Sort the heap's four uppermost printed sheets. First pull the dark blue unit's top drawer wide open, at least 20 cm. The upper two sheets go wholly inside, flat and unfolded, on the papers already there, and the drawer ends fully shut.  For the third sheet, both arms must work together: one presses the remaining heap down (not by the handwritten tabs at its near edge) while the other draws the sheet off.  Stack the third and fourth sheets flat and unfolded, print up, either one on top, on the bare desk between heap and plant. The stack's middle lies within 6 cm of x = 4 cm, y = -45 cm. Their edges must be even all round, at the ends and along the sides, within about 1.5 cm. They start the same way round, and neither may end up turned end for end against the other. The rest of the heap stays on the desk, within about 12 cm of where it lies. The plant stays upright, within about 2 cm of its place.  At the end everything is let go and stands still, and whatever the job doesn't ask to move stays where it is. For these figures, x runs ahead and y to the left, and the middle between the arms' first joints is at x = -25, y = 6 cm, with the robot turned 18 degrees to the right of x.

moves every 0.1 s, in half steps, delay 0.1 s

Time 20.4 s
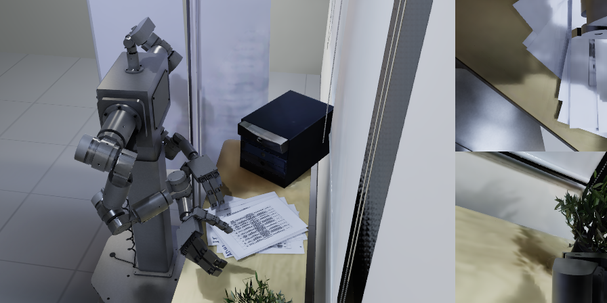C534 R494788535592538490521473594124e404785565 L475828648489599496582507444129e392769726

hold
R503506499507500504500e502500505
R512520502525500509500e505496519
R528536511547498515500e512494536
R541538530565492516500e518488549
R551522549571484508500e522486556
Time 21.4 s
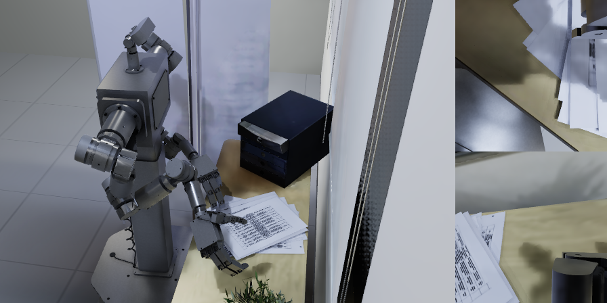C534 R510790549585535538509418556124e410781580 L475828648489599496582507444129e392769726

R510486510510496494500e504496509
R501498503
hold
hold
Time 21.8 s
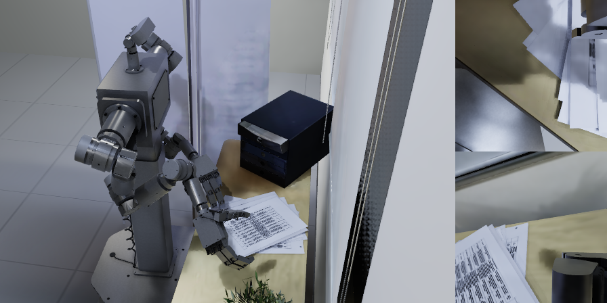C534 R512789550586531541505415553124e412780582 L475828648489599496582507444129e392769726

hold
R511494513498494499500e505500498
R542482548495478497500e518500496
R577464596488456493500e534500492
R603442644479436488500e550498489
R609428687472422484500e565494486
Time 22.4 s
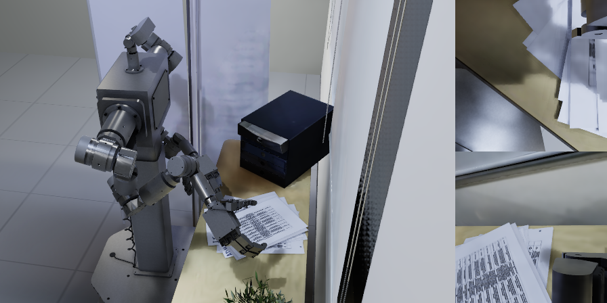C534 R526782569572532562485420558124e418779581 L475828648489599496582507444129e392769726

R598420722465412480500e576490483
R574422745455406477500e583484482
R542432753448404473500e589476481
R512448745445406471500e591468480
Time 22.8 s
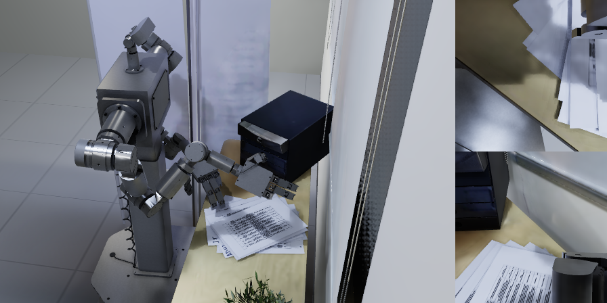C534 R542766620525549583434446552124e435775577 L475828648489599496582507444129e392769726

R486470721440410471500e591458480
R469492691441416470500e589452481
R463512656445426471500e581448481
R464526617450436474500e573446484
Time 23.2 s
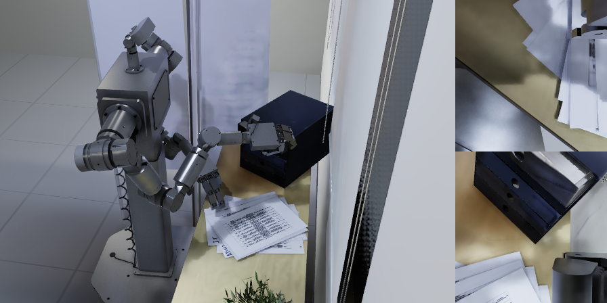C534 R536764662493581559403480516124e452767573 L475828648489599496582507444129e392769726

R473530581456446476500e563446485
R481530554463456480500e553450486
R490526534472468484500e542456491
R496518519481478489500e529466493
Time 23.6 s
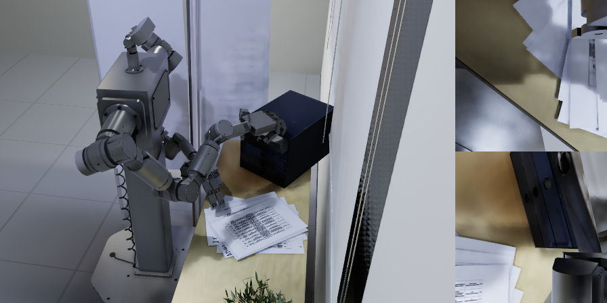C534 R532770675492595531401496486124e463757571 L475828648489599496582507444129e392769726

R500510509488488493500e518480496
R500504504497496498500e507492499
hold
hold
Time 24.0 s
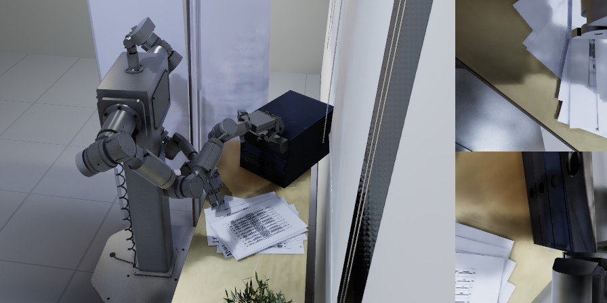C534 R531772676493596526402498481124e466754570 L475828648489599496582507444129e393769725

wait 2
R506506501500500500486 L502506492502500501488
R513514505500500500486 L506512485502500501488
R517518507500500500493 L507516483500500500496
R517516507500498500488e488508518 L508516482498500499494
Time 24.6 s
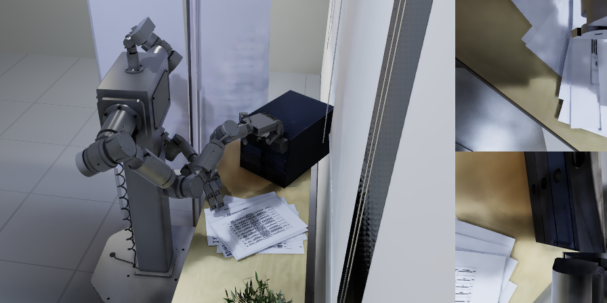C534 R534775676493597525402497481098e466754571 L476830646489599498582508444111e394769724

R515516506500498500490e488508518 L508514482500498500494
R510518506502500501492 L507514483
R507516504500500500492 L507514483500500500491
R505518503 L506514481498500499495
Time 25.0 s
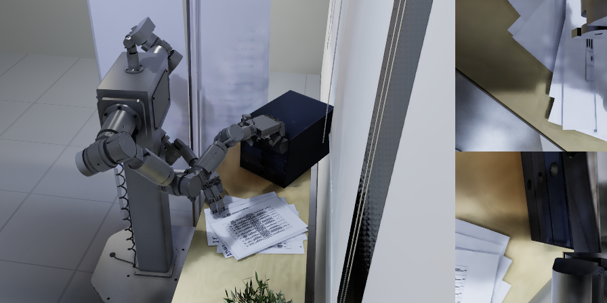C534 R537777677494597525402499480080e464755574 L477833642489599498582508444096e397769721

R503520502 L504508489
R502520501
R497512498
R494508494
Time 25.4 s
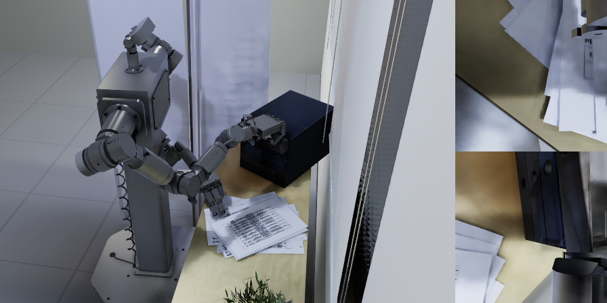C534 R538778678495596526402501480076e463755575 L477835641489599497583508444094e398769719

R494508494
R494508494
R492506493e489514499
R492506493e490514497
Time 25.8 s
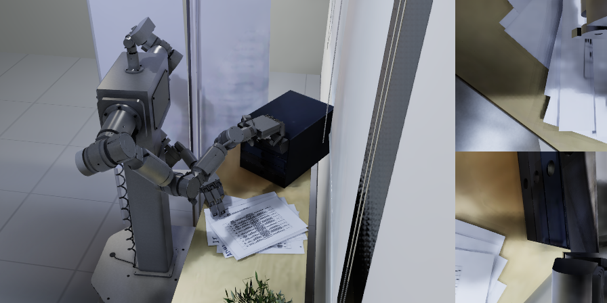C534 R537778677495597526402501480079e463756574 L477835641489599497583508444094e398769719

R492506493
R495506493
R495506493
R495504493
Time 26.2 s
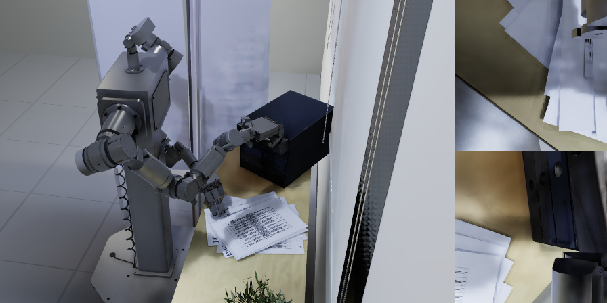C534 R535779676494596526402499480079e462758573 L477835641489599497583508444094e398769719

R495502493
R494502494
R495502493
R495502493
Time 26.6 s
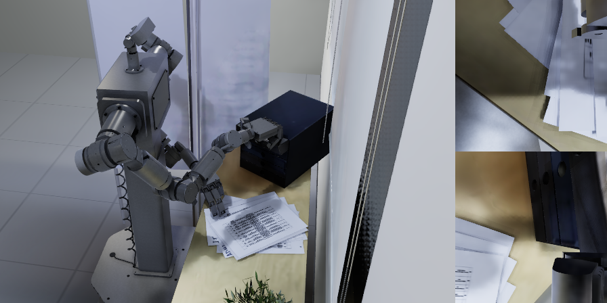C534 R534779675494596526402499480079e461759571 L477835641489599497583508444094e398769719

R493502492
R492502489
R492502489
R491504491
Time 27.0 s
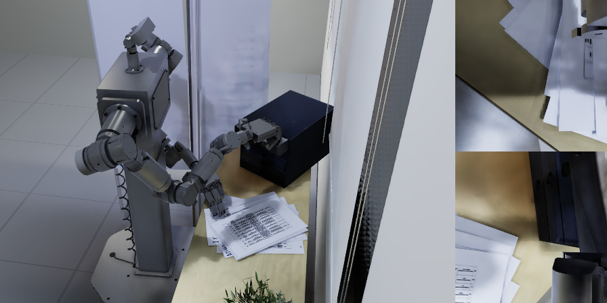C534 R532779673493596526402499480079e460761569 L477835641489599497583507444094e398769719

R491502491e489514496
R491502491
R490504490
R489502487
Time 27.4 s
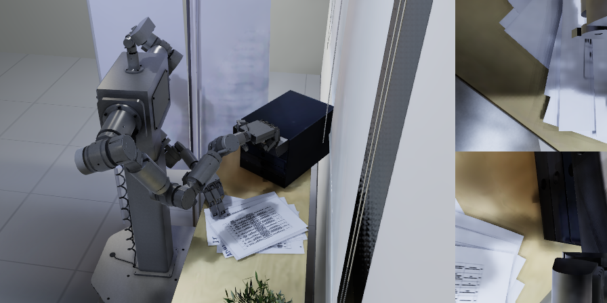C534 R531780671493596526402498480079e459763568 L477835641489599497583507444094e398769719

R489502487
R489502487
R489500487
R489502487
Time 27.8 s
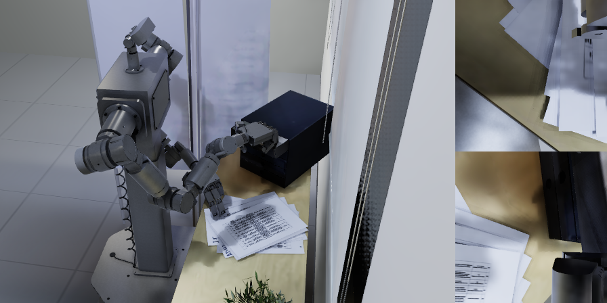C534 R528780668493596526402498480079e458765565 L477835641489599497583507444094e398769719

R490502485
R488502484
R486502483
R486502483
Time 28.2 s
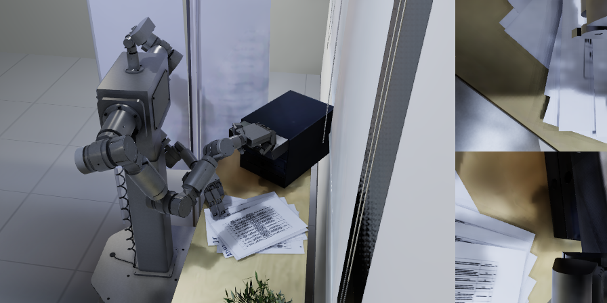C534 R526780665493596526402498480079e456767562 L477835641489599497583507444094e398769719

R486502483
R485502482
R485502482
R485502482
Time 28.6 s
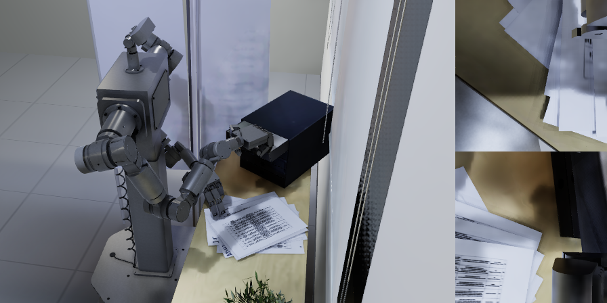C534 R523780661493596526402498480079e455769558 L477835641489599497583507444094e398769719

R486500481
R484502480
R482502479
R480502478
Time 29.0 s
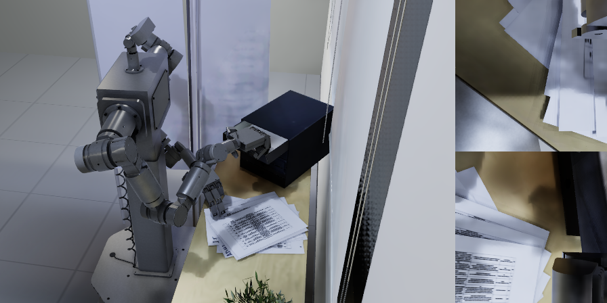C534 R519780657493596526402498480079e453770554 L477835641489599497583507444094e398769719

R480502478
R482502479497500501500
R482500479
R482500479
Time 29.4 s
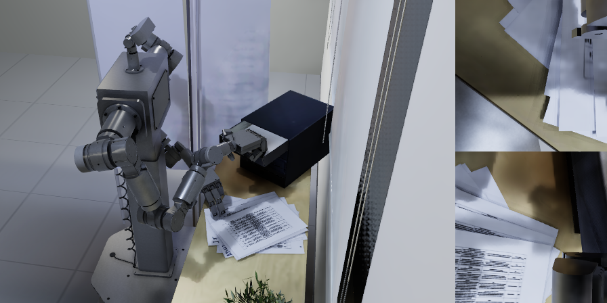C534 R515780653493597525402498480079e450772550 L477835641489599497583507444094e398769719

R482502479
R482502479
R482502479499500502500
R482500479
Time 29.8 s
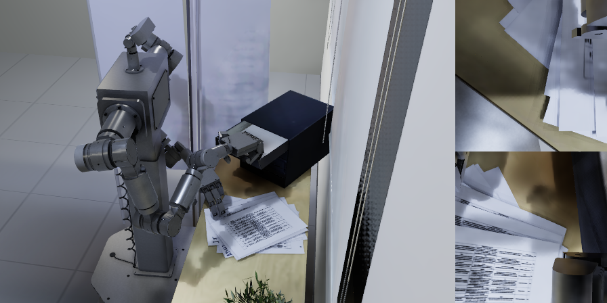C534 R512780648493597525402498480079e448774546 L477835641489599497583507444094e398769719

R480500478e480510487
R480502478e479512488
R479502479501500503500
R482502479
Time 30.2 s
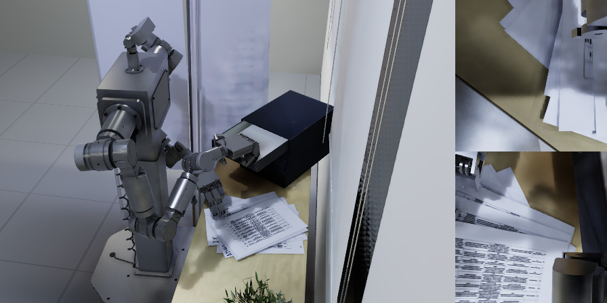C534 R507780644492597525402497480079e444775542 L477835641489599497583507444094e398769719

R482502479
R482500479497500501500
R482500479
R482502479
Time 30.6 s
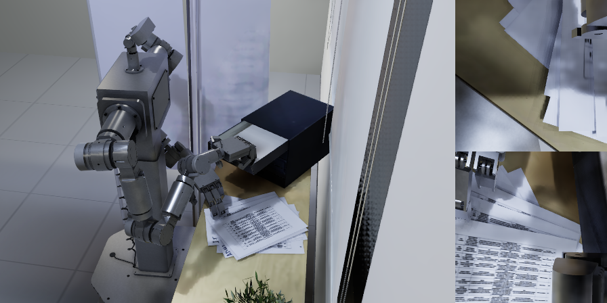C534 R504780639492597524402496480079e442776538 L477835641489599497583507444094e398769719

R482502479
R480500478499500502500
R480500478
R482502479
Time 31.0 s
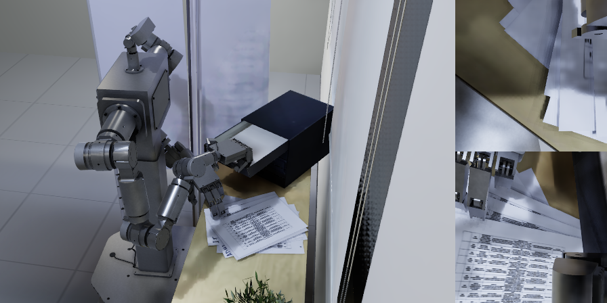C534 R500780635491597523402496480079e439776534 L477835641489599497583507444094e398769719

R482502479
R482502479499500502500
R482500479
R481500480
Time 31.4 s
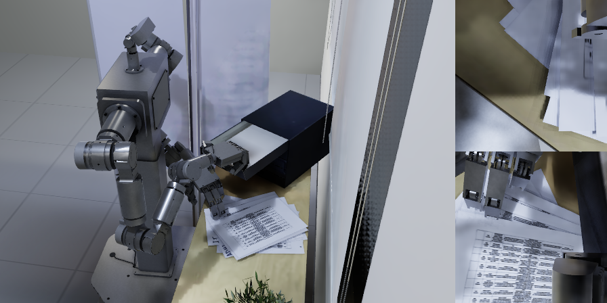C534 R496780631490597523402495480079e436777530 L477835641489599497583507444094e398769719

R489502487
R490500490
R489498487499500502500
R491498488
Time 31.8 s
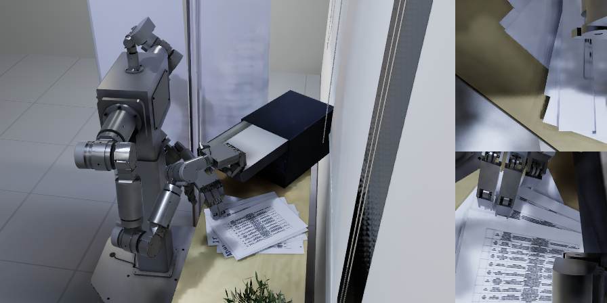C534 R494780628490597523402494480079e434777528 L477835641489599497583507444094e398769719

R494492494500500500506e493504505
R495488497500500500506e497504510
R497486498
R498488499
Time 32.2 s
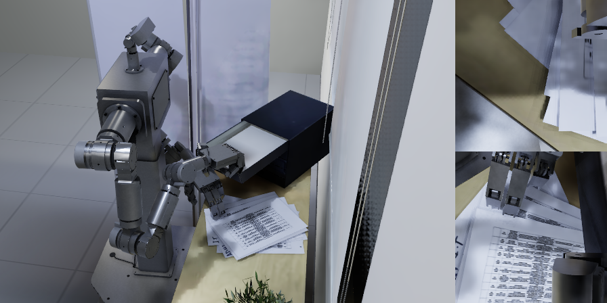C534 R492779626489597522402493480083e433777527 L477835641489599497583507444094e398769719

R498490499500500500507
R498490499500500500507
R498490499
R498492499
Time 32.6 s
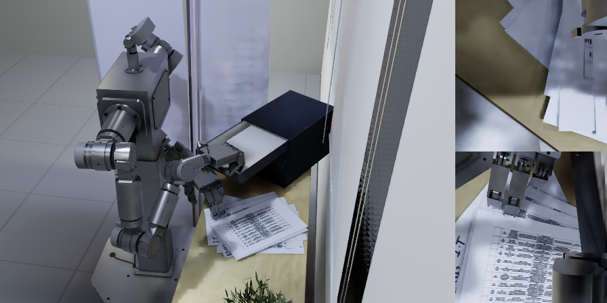C534 R492777626489597522402493480087e434777528 L477835641489599497583507444094e398769719

R498492499
R498492499
R500494500
R500496500500500500508
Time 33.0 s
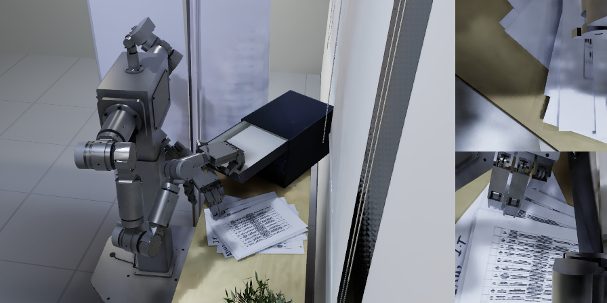C534 R492775626489597522402493480088e435776528 L477835641489599497583507444094e398769719

R500496500500500500508
R498494499
R498494499
R500496500
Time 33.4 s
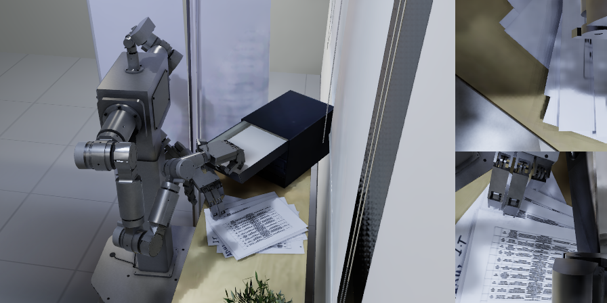C534 R492774625489597522402493480093e435776528 L477835641489599497583507444094e398769719

R500496500
R500494500
R498494499
R498496499e497504510
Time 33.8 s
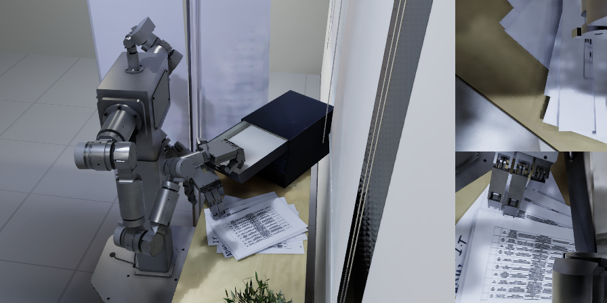C534 R492773625489597522402493480093e436776529 L477835641489599497583507444094e398769719

R500496500e497504510
R499496502
R499496502
hold
